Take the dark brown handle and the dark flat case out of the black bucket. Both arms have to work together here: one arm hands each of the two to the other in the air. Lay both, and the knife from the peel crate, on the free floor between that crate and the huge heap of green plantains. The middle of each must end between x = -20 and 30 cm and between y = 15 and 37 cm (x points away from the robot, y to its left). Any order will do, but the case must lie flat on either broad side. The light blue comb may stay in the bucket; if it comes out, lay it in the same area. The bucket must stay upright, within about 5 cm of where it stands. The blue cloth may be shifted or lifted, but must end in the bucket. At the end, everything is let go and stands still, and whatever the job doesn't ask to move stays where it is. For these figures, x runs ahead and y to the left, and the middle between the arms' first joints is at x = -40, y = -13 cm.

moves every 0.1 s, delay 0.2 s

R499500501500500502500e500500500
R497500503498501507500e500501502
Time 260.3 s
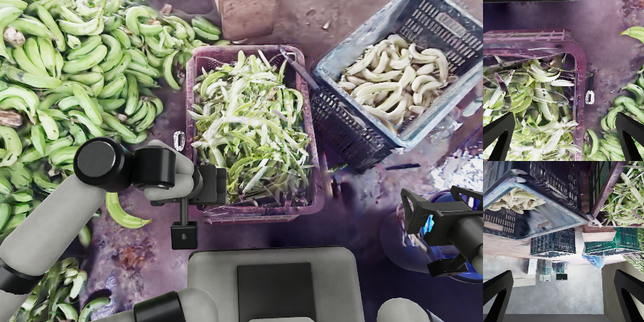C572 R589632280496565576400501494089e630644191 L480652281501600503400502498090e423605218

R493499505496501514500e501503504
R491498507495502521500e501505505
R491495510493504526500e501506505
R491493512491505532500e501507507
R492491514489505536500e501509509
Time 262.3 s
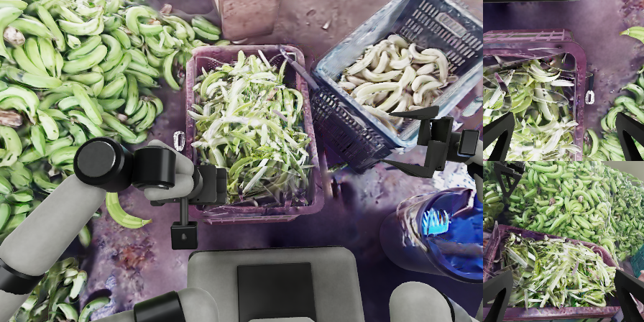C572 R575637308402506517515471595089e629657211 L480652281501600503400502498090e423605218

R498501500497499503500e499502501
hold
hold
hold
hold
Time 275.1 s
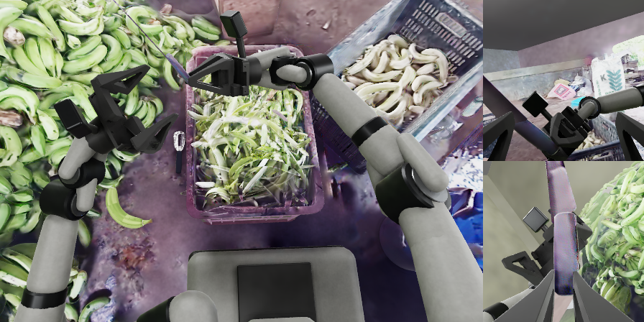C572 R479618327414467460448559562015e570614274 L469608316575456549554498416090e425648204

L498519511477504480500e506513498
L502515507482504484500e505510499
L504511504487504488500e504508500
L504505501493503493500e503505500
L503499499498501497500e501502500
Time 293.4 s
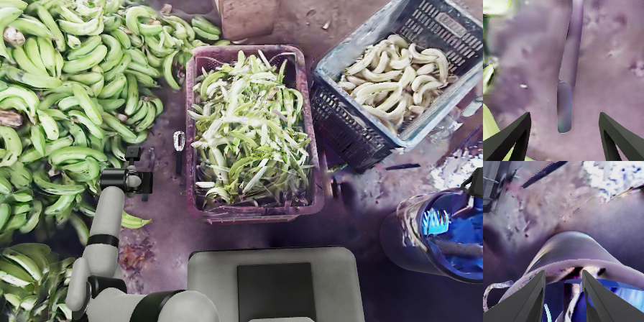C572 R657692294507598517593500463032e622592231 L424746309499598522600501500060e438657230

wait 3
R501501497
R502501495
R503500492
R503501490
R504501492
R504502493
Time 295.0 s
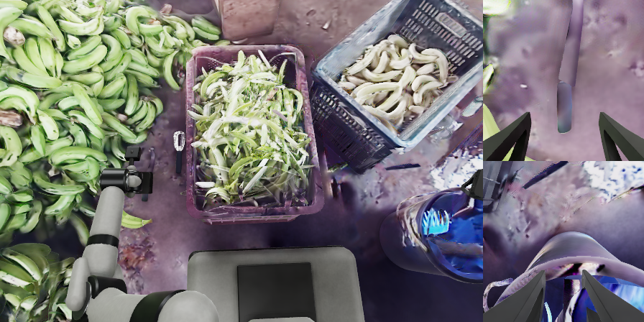C572 R657692293506598519593501463032e623591230 L424746309499598522600501500060e438657230

R501501496
R502501497
hold
hold
hold
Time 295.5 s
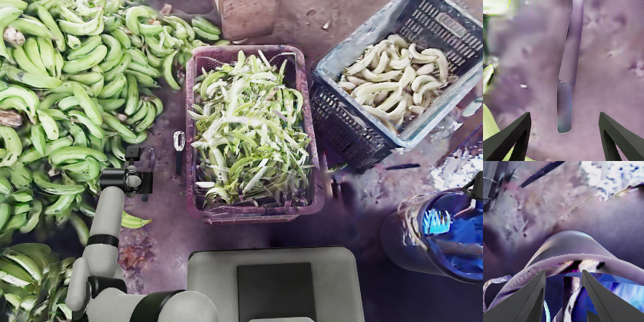C572 R658692292507598518593500463032e623591229 L424746309499598522600501500060e438657230

R499501500499500500468
R499501500499500500468
R496500502500500501484
R496500502500500501486
R497500502500500501486
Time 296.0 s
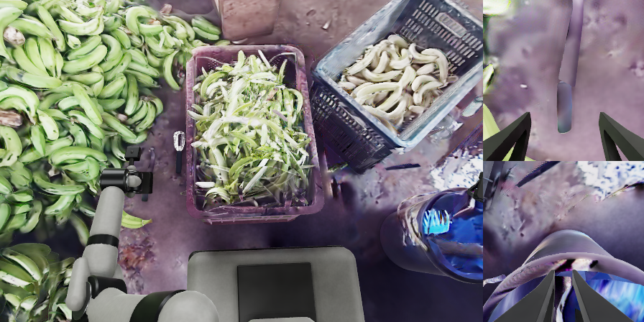C572 R659692291508598518593499462015e623591229 L424746309499598522600501500060e438657230

R497500502500500501486
R498500502
R498500502
R498495504
R497490505
R497481508
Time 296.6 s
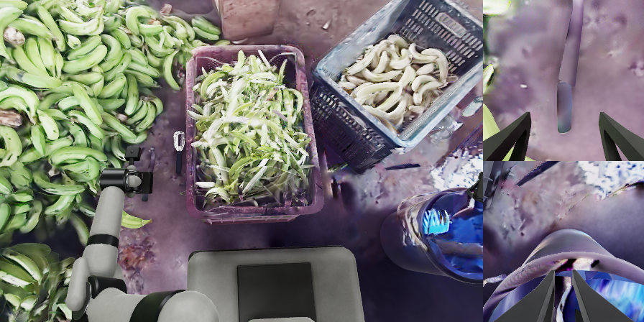C572 R659692291507598517593500462015e623591229 L424746309499598522600501500060e438657230

R499474511
R500467515503501498490
R499463519503501498490
R499461518503500499490
R499461517503500499490
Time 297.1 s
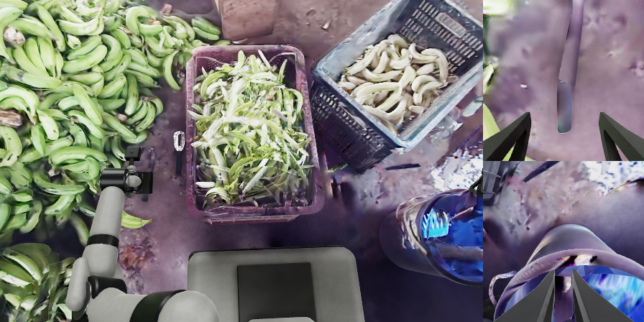C572 R655683293506599514593499463015e622588229 L424746309499598522600501500060e438657230

R499456515503501499490
R499452514503501498490
R497445511503501498490
R495442508503501499490
R500461505503501498490
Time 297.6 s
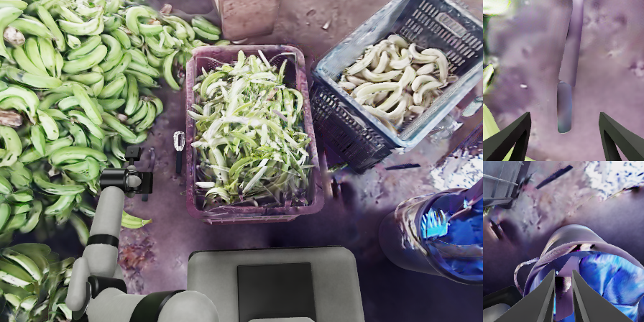C572 R652664298506599514593500463015e620583227 L424746309499598522600501500060e438657230

R503482506504501499490
R503495504
R503495503
R503495503
R503495504
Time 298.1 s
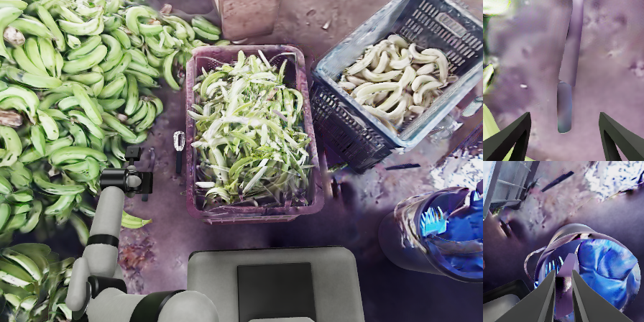C572 R651655298506599515593500463014e618580225 L424746309499598522600501500060e438657230

R502496503
R501496502
R501497502
hold
hold
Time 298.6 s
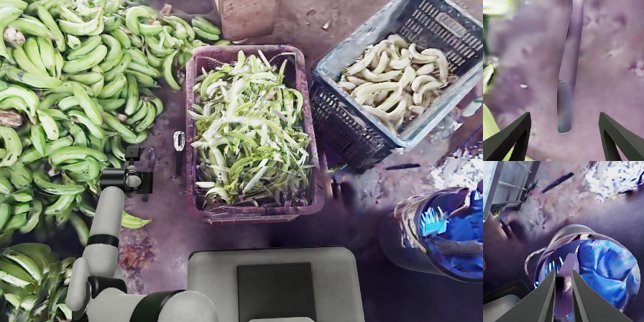C572 R651655298506598516593500462014e618580226 L424746309499598522600501500060e438657230

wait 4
R496501509501498500490e499500504
R483501533506493500490e496502514
R462503565512486501490e492505528
R432505593517479504490e487510542
R401507609521472508490e482516551
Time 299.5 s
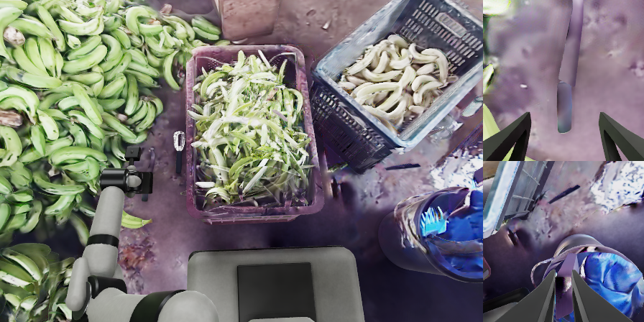C572 R648653308505597524594504467014e617580229 L424746309499598522600501500060e438657230

R370508612523466513490e476523557
R413509563512478509490e483516536
R398506554513476512490e480520535
R364493563522468519490e474529541
R385495543516475516490e478522532
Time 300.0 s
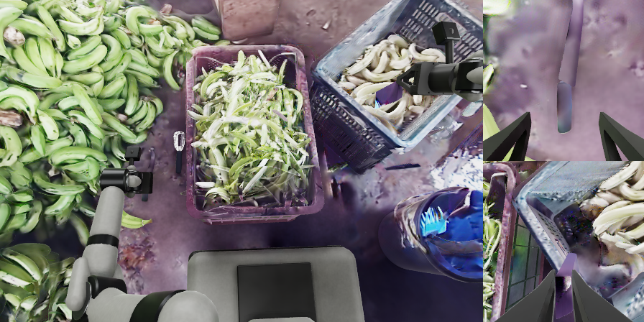C572 R598653353471581551596524516014e607588251 L424746309499598522600501500060e438657230

R367493522513472518490e472525531
R361475520520469524490e468533533
R398480510514477519490e476525523
R391479490512475519490e472525520
R396463487518474524490e469530520
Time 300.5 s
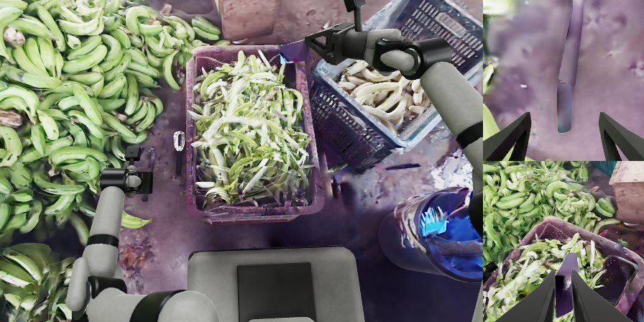C572 R528641370418539543557540572014e593602266 L424746309499598522600501500060e438657230

R394454478520473528490e465533519
R409460468516476524490e466528514
R443470475512484517490e475520508
R472483486507491510490e486512504
R490495495502497504490e494506502
